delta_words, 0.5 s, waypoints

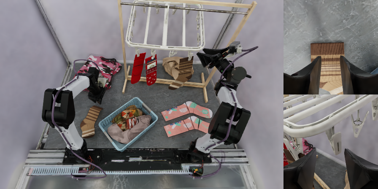R 318 487 607, -61 -35 71, 75 1 66, 47. L -265 827 520, 8 97 21, 94 -1 -34, 30. Camera 891, 2 82 57, 100 -2 0

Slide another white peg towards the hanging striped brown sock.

R left 13 up 13 away 22 cw 1 tipleft 1 close 32 L left 1 up 1 tipaway 0
